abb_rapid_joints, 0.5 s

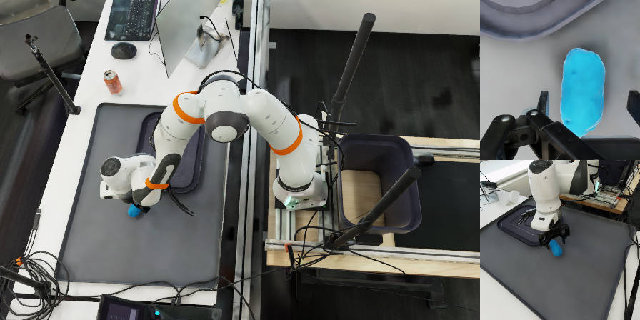R joints -6 35 17 -111 -16 144 -37, -118 605 37, -1 -2 -100, -53 -85 2, 79. Camera -618 160 1478, 45 3 -89, 7 -100 0
MoveAbsJ [-6.1,35.4,17.0,-111.0,-15.5,143.9,-37.2], vmax, fine, tool0;
g_MoveTo 79.3;

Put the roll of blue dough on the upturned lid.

MoveAbsJ [-4.9,36.6,15.6,-110.9,-16.4,146.3,-36.0], vmax, fine, tool0;
g_MoveTo 79.6;
